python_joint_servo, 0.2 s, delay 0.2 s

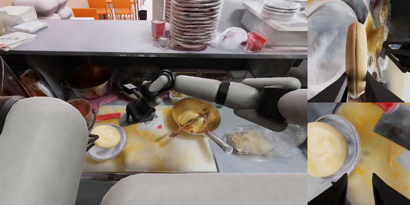R joints -47 10 -65 -86 87 53 19, 435 149 151, 3 53 -85, 69 -63 -37, 34. L joints -12 99 -51 -111 124 25 -38, 358 280 131, 53 -73 -44, 27 -35 90, 20. Torso joints 683. Base. Camera 62 61 633, 70 0 -72, 0 -100 0
right.servo_j([-0.818, 0.181, -1.128, -1.499, 1.510, 0.918, 0.328])
right.gripper.move(0.034)
left.servo_j([-0.216, 1.731, -0.892, -1.940, 2.171, 0.442, -0.669])
left.gripper.move(0.020)
torso.move(0.683)
base.move(0.000, 0.000, 0.000)

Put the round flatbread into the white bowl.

right.gripper.move(0.035)
left.servo_j([-0.167, 1.648, -0.865, -1.882, 2.138, 0.426, -0.658])
left.gripper.move(0.036)
